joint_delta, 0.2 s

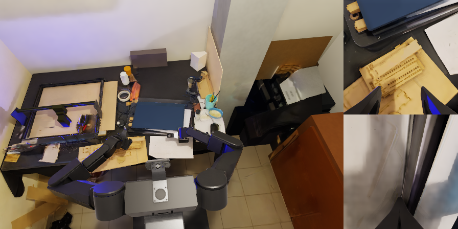R joints -47 32 75 -81 -25 29 62, 461 -146 16, 32 0 -95, 95 -5 32, 0. L joints 36 -53 -58 111 58 15 -55, 415 210 135, 44 -30 -85, -57 -82 0, 49. Camera -161 -49 1335, 52 -3 -85, -9 -100 -3

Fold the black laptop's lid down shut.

R480486501542512509484500 L500500500500500500500501
